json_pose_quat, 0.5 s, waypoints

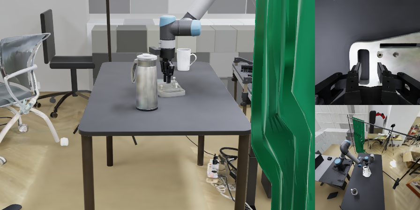R 532 182 78, -1 1 -100, 41 -91 -1, 31. Camera 418 2327 614, 7 -95 -30, -100 -8 1
{"arm": {"position": [0.532, 0.182, 0.078], "rotation": [0.006, -0.978, -0.209, 0.002], "gripper": 0.031}}

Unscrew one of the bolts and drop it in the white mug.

{"arm": {"position": [0.559, 0.166, 0.086], "rotation": [0.001, -0.978, -0.209, 0.002]}}
